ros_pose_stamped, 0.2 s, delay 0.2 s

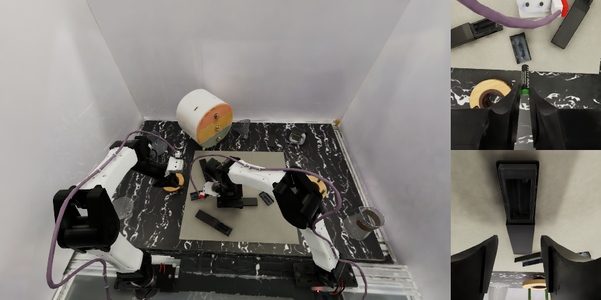R 271 -27 33, 0 -2 -100, 100 1 0, 56. L 296 219 139, 0 -71 -71, -100 0 -1, 9. Camera -81 8 817, 62 2 -78, -1 -100 -3
right_pose: {position: {x: 0.2706, y: -0.0267, z: 0.0330}, orientation: {x: 0.705, y: 0.709, z: -0.007, w: 0.004}}
right_gripper: {position: 0.0562}
left_pose: {position: {x: 0.2962, y: 0.2188, z: 0.1385}, orientation: {x: 0.653, y: -0.655, z: 0.271, w: 0.268}}
left_gripper: {position: 0.0094}

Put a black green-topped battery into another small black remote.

right_pose: {position: {x: 0.2709, y: -0.0272, z: 0.0566}, orientation: {x: 0.702, y: 0.707, z: 0.061, w: -0.057}}
right_gripper: {position: 0.0563}
left_pose: {position: {x: 0.2960, y: 0.2187, z: 0.1386}, orientation: {x: 0.653, y: -0.654, z: 0.271, w: 0.269}}
left_gripper: {position: 0.0000}
